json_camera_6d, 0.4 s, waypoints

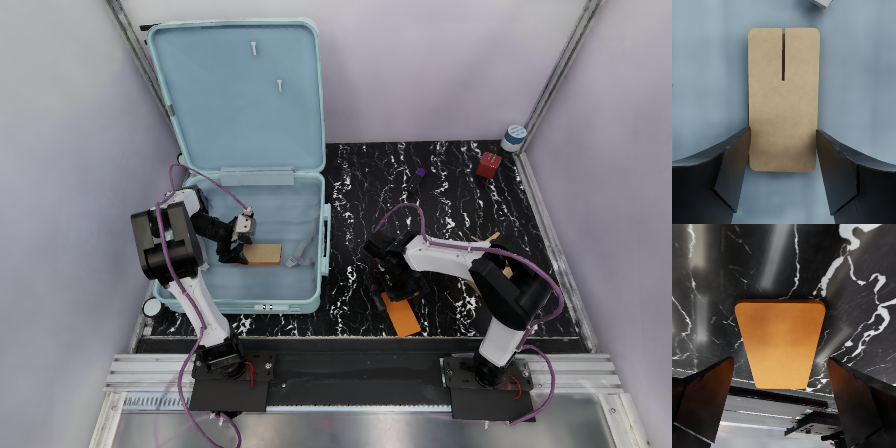R 166 215 974, 3 54 84, 94 -30 16, 87. L -254 77 1056, 73 39 56, -2 83 -56, 62. Camera 958, -4 -55 -83
{"right": {"position": [0.166, 0.215, 0.974], "rotation": [-0.344, -0.786, 0.515, 0.939, -0.303, 0.165], "gripper": 0.087}, "left": {"position": [-0.254, 0.077, 1.056], "rotation": [0.685, -0.397, -0.611, -0.018, 0.829, -0.559], "gripper": 0.062}}

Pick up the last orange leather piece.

{"right": {"position": [0.167, 0.222, 0.981], "rotation": [-0.342, -0.766, 0.545, 0.938, -0.313, 0.148], "gripper": 0.087}, "left": {"position": [-0.255, 0.076, 1.056], "rotation": [0.686, -0.395, -0.612, -0.018, 0.831, -0.556], "gripper": 0.021}}
